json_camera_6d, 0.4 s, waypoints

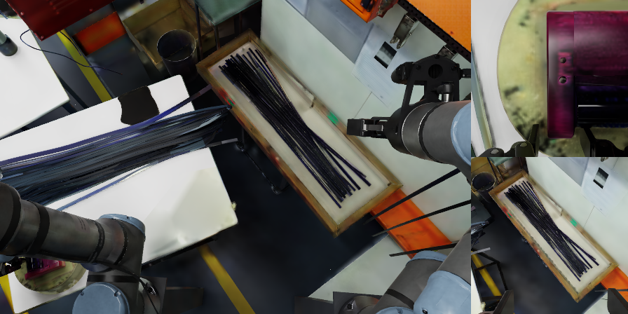R 269 -56 611, 4 -12 99, 100 4 -4, 88. L -641 289 990, 4 36 93, 37 86 -35, 43. Camera 1072, -4 -36 -93
{"right": {"position": [0.269, -0.056, 0.611], "rotation": [0.033, -0.992, -0.121, 0.999, 0.038, -0.039], "gripper": 0.088}, "left": {"position": [-0.641, 0.289, 0.990], "rotation": [0.928, -0.359, 0.097, 0.370, 0.861, -0.351], "gripper": 0.043}}

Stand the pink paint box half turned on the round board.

{"right": {"position": [0.269, -0.056, 0.611], "rotation": [0.033, -0.992, -0.121, 0.999, 0.038, -0.039], "gripper": 0.088}, "left": {"position": [-0.649, 0.281, 0.965], "rotation": [0.927, -0.363, 0.095, 0.372, 0.859, -0.350], "gripper": 0.050}}
